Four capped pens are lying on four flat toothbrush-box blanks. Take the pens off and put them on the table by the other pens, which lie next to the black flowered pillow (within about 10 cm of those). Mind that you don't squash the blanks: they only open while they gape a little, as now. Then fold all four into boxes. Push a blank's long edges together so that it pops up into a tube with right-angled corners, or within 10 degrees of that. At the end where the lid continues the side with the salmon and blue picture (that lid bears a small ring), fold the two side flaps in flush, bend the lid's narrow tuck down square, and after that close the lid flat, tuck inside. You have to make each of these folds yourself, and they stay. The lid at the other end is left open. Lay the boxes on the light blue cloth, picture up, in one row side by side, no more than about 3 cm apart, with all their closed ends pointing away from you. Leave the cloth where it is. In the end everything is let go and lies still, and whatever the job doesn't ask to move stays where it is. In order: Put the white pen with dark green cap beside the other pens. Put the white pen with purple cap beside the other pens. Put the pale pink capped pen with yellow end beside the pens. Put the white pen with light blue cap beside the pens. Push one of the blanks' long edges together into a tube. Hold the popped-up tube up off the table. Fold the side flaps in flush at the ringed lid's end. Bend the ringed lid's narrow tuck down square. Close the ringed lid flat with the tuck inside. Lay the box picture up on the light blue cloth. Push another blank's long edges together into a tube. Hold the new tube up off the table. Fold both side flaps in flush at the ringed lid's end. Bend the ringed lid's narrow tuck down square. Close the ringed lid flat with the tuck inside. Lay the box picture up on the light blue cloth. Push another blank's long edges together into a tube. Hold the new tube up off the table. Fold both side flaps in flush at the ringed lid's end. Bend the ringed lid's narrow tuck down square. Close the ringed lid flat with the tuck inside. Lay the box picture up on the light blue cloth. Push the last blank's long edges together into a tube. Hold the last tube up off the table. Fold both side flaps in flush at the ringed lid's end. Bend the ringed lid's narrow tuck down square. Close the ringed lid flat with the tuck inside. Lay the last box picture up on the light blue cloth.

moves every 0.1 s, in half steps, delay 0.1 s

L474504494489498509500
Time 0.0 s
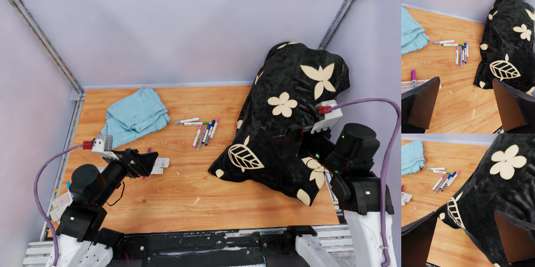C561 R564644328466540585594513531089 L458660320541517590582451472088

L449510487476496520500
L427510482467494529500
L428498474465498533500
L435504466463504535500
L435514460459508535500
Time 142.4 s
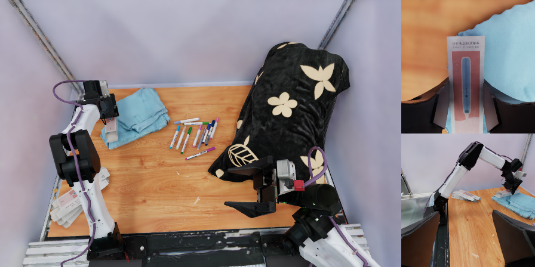C561 R518641287403477512512501599081 L397717392485580559597501523048

hold
hold
L502498500500500500514
L502498500500500500511
L500500500500500500509
hold
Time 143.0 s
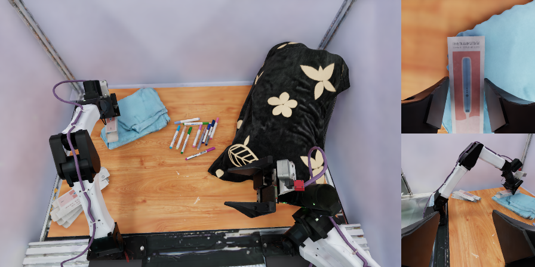C561 R518641287403477512512501599081 L397717392485579559597500523058

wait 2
L505488494
L507474491
L510452475
L512428459
L515400439
L519378425
L517388423500502502500
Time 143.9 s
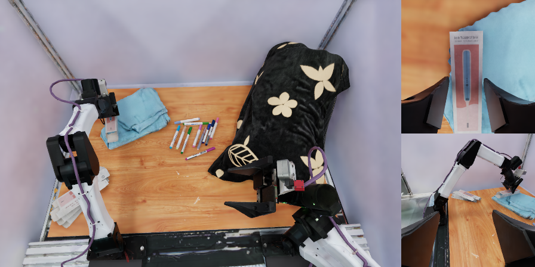C561 R518641287403477512512501599081 L398711389485579559597500524058

L513414425
L508444404486518501500
L505462380476532502500
L498464343469552505530
L488458316471564507530
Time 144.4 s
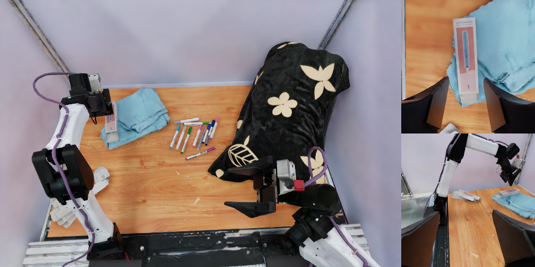C561 R518641287403477512512501599081 L400695378489579560599501516063

L486466298471574511521
L490480292473580512500
L498504293471584513500
L502524293469586513500
L502542295471586513500
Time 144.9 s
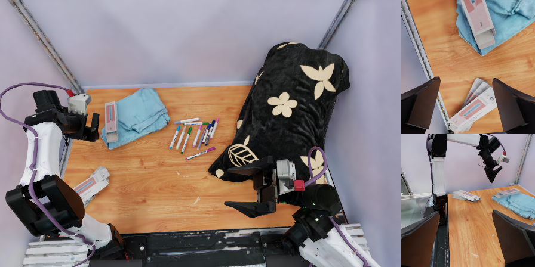C561 R518641287403477512512501599081 L392688345503586551598509480087

L502550299473588514500
L504560320477584514500
L508566342481580512500
L517570379485570509500
L520570407490560505500
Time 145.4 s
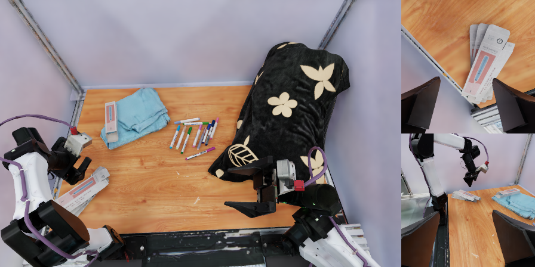C561 R518641287403477512512501599081 L387696314510593536580514442087

L523560440492548503500
L522550460496538502500
L518530478498526500500
L518518481498518500500
L518512481498510498500
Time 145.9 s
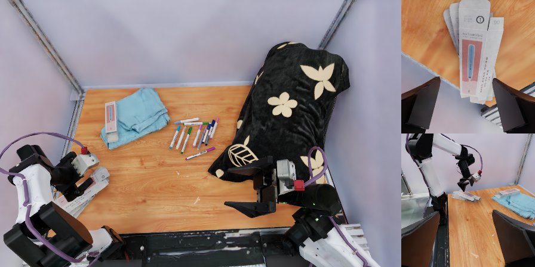C561 R518641287403477512512501599081 L387705306514594530564514425087

L520512478496508496500
L522512476495506493500
L524512474495506493500
L522510476495504493500
L518506481495502493500
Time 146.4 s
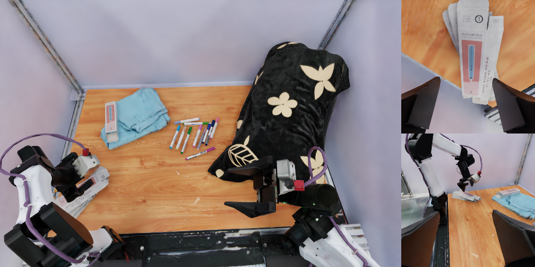C561 R518641287403477512512501599081 L388705305514594530562515423087

L513502487497500494500
L509502493
L506502497
L504502498
hold
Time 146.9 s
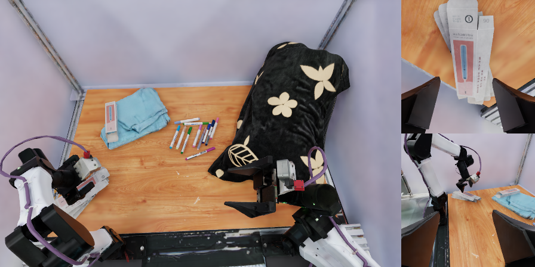C561 R518641287403477512512501599081 L389706303516595528561512422087

hold
hold
hold
L500512502
L502522504
L501530506
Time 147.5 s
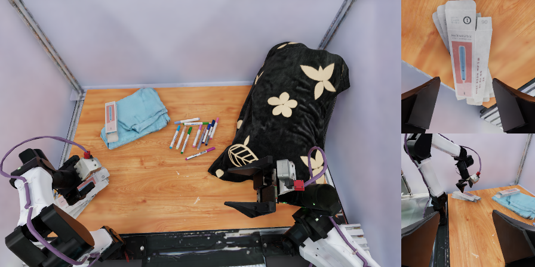C561 R518641287403477512512501599081 L390707303517595528562511422087

L497532514
L492532517
L490532517
L493532515
L493530515
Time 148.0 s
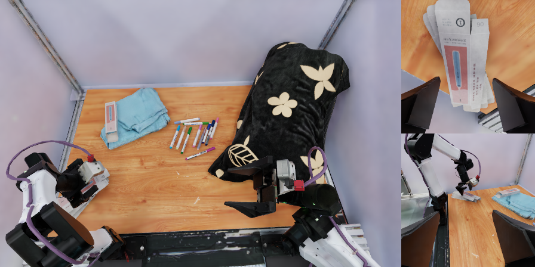C561 R518641287403477512512501599081 L391712302518595527562511422087

L493522515
L493520515
L493520513
L495520512
L497522510500498500493
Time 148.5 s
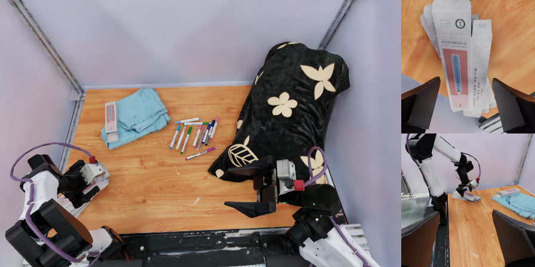C561 R518641287403477512512501599081 L391715302517594528562512422087

L497522510502498502494
L497518510502498502495
L497514510
L493506513
L493506513
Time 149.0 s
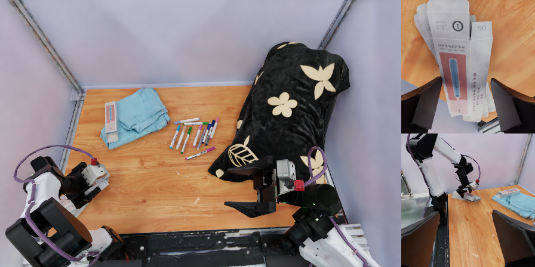C561 R518641287403477512512501599081 L391718302517594528562512422081

L495506512
L495506512
L497506510
L497502508
L498500504
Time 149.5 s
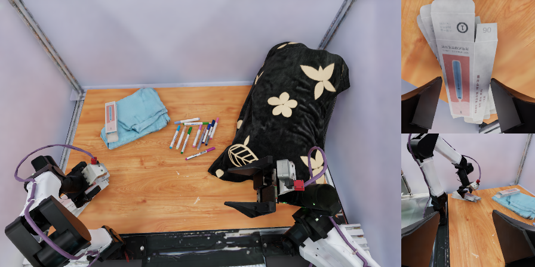C561 R518641287403477512512501599081 L391719303517594528562512423081

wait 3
L500500498
L500504498
L500504498500500500493
L500502498500500500493
L502500496498500500494
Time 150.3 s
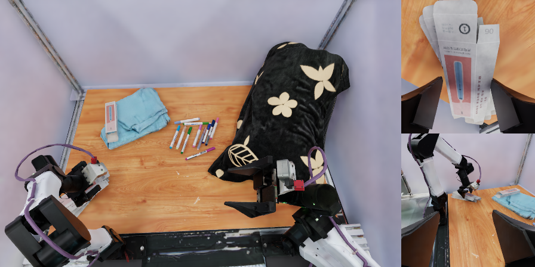C561 R518641287403477512512501599081 L390719304516594529562513423077

L502498496
L502496496
L502492496
L502490496
L502488496
L500484496
L500482496
L498474498
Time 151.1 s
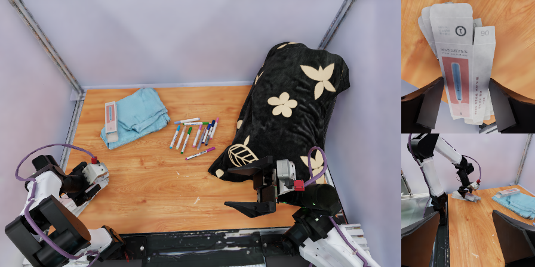C561 R518641287403477512512501599081 L391719303517594528562512423074

L496468500
L496456502
L496448502
L496442500
L498440500
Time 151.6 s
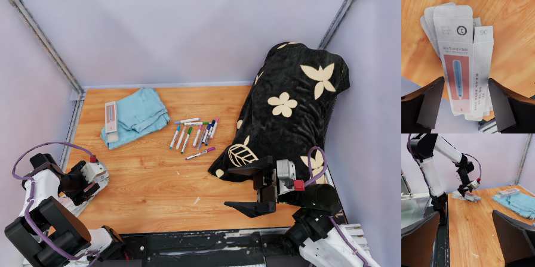C561 R518641287403477512512501599081 L391715303517594528562511423074

L500454496
L501468494
L503478494
L500480496
L498478500
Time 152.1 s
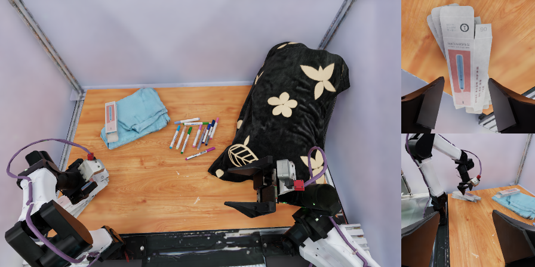C561 R518641287403477512512501599081 L391711303518594528562511423074

L496478500
L496480502
L496488500
L498496498
hold
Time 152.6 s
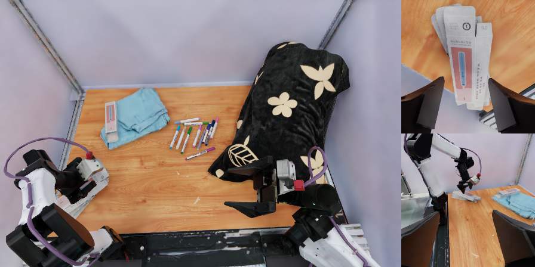C561 R518641287403477512512501599081 L391709304517594529562512423074

hold
hold
hold
hold
L496512500500498500511
L494522499500498500511
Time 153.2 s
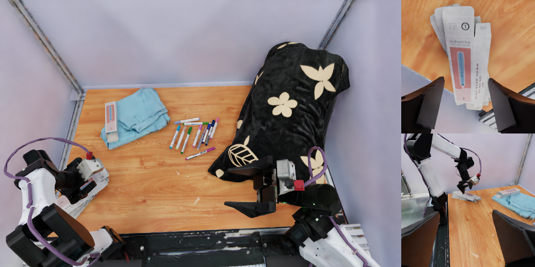C561 R518641287403477512512501599081 L391709303517594528562512423075

L492532501500498500508
L494542501
L498550496
L501554492
L503550492
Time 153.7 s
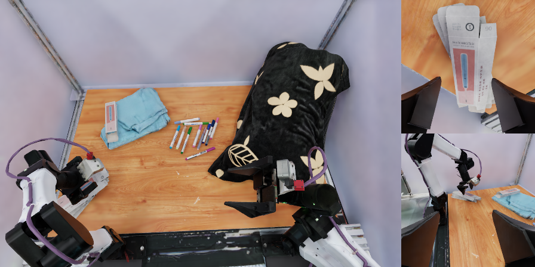C561 R518641287403477512512501599081 L390711304516594530562514423084

L501548492
L503546490
L503546490
L503538490
L503532490
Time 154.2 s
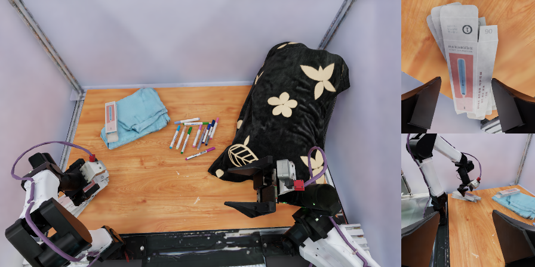C561 R518641287403477512512501599081 L390715304516594530562514423084

L503528490
L505526488
L505526488
L507524487
L505518488496498498486
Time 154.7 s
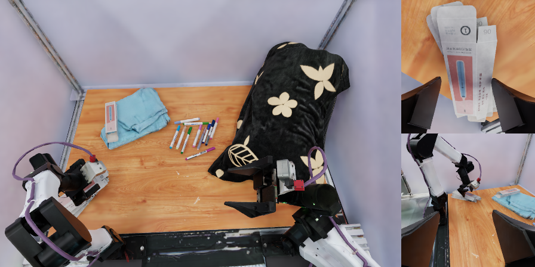C561 R518641287403477512512501599081 L390717304516594530562514423084

L503504494498498500486
L500496498500500500490
L500492498
L500486498
L500478498
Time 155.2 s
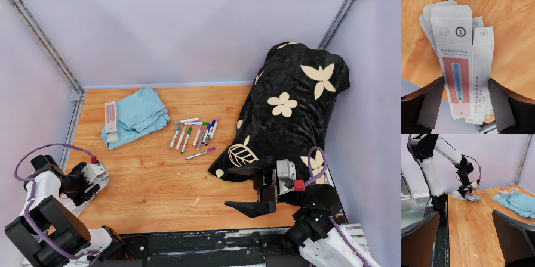C561 R518641287403477512512501599081 L390718303516594529563512423073

L500466498
L498452500
L496440504
L496436504
L498450500
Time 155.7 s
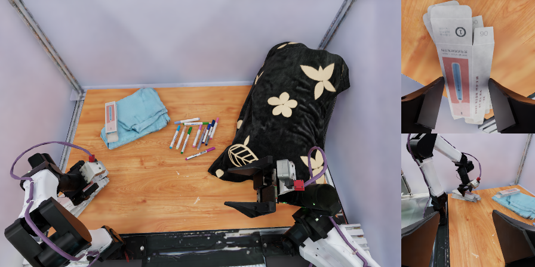C561 R518641287403477512512501599081 L390714303517595528563511423073

L502466498
L502478496
L500480500
L498480502
L496480504
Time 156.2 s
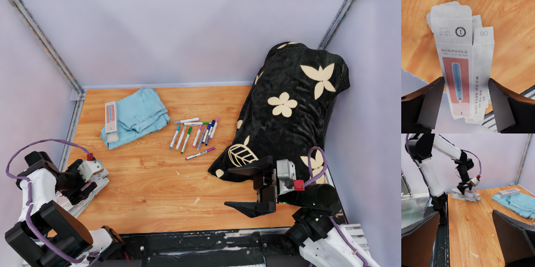C561 R518641287403477512512501599081 L391711303518595527563510423073

L496482504
L496486504
L500494502
hold
hold
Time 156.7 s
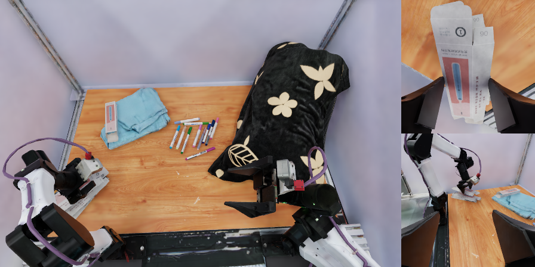C561 R518641287403477512512501599081 L390709303516594529563512423073

hold
L514492503500498500500
L526482506502496502500
L559476511502494502500
L587478516504490502500
L621492517502486502500
L641512513498478500500
